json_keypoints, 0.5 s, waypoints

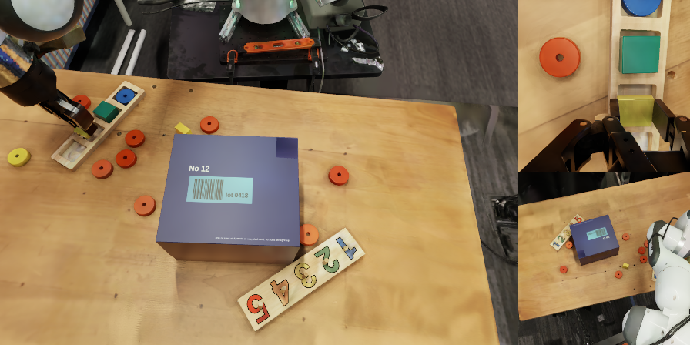R 481 -355 33, -7 17 -98, 50 86 11, 32. Camera 847 -32 556, -45 1 -89, 2 100 1
{"arm": {"points": [488.9, -375.7, 150.9, 467.9, -377.4, 30.0, 494.0, -332.9, 36.0]}}

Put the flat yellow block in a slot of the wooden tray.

{"arm": {"points": [489.5, -375.0, 146.7, 463.6, -384.8, 24.6, 500.0, -324.0, 32.8]}}
